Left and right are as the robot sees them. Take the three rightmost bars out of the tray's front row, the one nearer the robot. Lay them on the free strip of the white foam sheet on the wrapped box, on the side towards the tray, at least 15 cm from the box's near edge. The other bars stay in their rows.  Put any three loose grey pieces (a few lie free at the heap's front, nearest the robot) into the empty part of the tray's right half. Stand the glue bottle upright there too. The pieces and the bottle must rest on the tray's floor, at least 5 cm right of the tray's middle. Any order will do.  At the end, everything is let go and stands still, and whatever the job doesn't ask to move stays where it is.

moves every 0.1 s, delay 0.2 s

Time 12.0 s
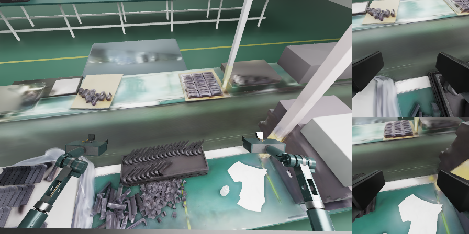C549 R602684376500565576600501499080e606643234 L400690376501568573600503496080e391643237 E500548

hold
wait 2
L514502503500503499500e500500504
L549508508498511496500e499500515
L590514509496521493500e497499528
L620515504495529492500e497498538
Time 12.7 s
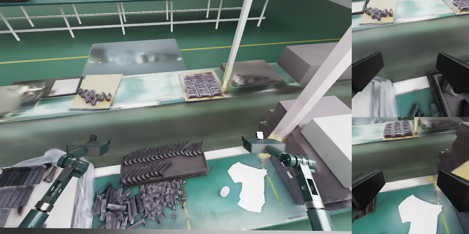C549 R602684375499565576600501500080e606643234 L409693376508569572599500488080e390643241 E500548

L631516490494533493500e497495545
L626518475494534495500e497492547
L607520463494532498500e498490545
L581520459494527500500e499489540
L553517465496521501500e499490531
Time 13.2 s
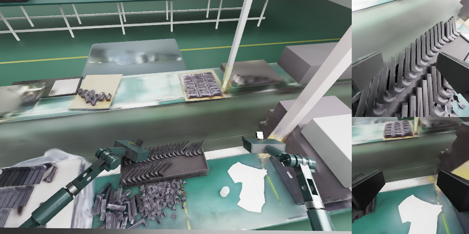C548 R602684375499565576600501499080e606643234 L474703365552573544576484436080e390640259 E500548

L527511479498512502500e500494518
L509504492499504501500e501498507
hold
hold
hold
